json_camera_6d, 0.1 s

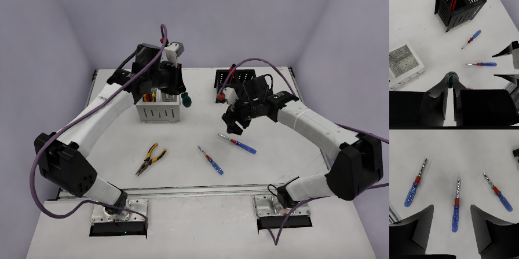R 147 -21 830, -56 16 81, 43 -78 45, 63. L -44 -150 754, 57 -23 79, 81 30 -49, 6. Camera 858, 2 -53 -85
{"right": {"position": [0.147, -0.021, 0.830], "rotation": [-0.706, -0.603, -0.371, 0.433, -0.782, 0.448], "gripper": 0.063}, "left": {"position": [-0.044, -0.150, 0.754], "rotation": [0.125, -0.923, -0.363, 0.815, 0.304, -0.493], "gripper": 0.006}}

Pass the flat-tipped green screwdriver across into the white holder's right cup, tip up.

{"right": {"position": [0.199, 0.016, 0.857], "rotation": [-0.848, -0.525, -0.078, 0.427, -0.762, 0.487], "gripper": 0.057}, "left": {"position": [-0.079, -0.188, 0.776], "rotation": [0.031, -0.941, -0.338, 0.948, 0.135, -0.289], "gripper": 0.000}}
